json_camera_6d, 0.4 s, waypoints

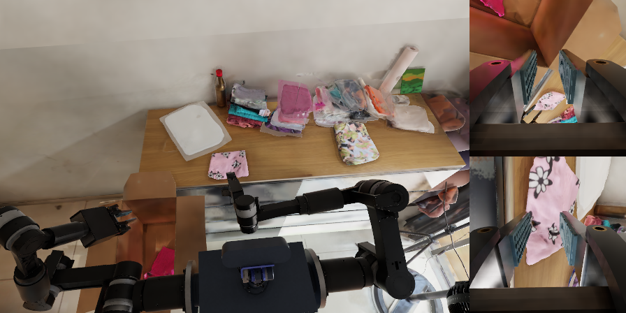R -20 94 1104, -19 -34 92, -16 -92 -37, 31. L -359 205 867, 19 7 98, -55 -82 17, 23. Camera 1345, -2 -54 -84
{"right": {"position": [-0.020, 0.094, 1.104], "rotation": [-0.970, 0.212, -0.116, -0.156, -0.915, -0.372], "gripper": 0.031}, "left": {"position": [-0.359, 0.205, 0.867], "rotation": [-0.814, 0.571, 0.112, -0.551, -0.818, 0.167], "gripper": 0.023}}

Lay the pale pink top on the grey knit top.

{"right": {"position": [-0.023, 0.093, 1.138], "rotation": [-0.969, 0.217, -0.122, -0.158, -0.915, -0.371], "gripper": 0.034}, "left": {"position": [-0.359, 0.205, 0.867], "rotation": [-0.813, 0.571, 0.111, -0.551, -0.817, 0.167], "gripper": 0.025}}
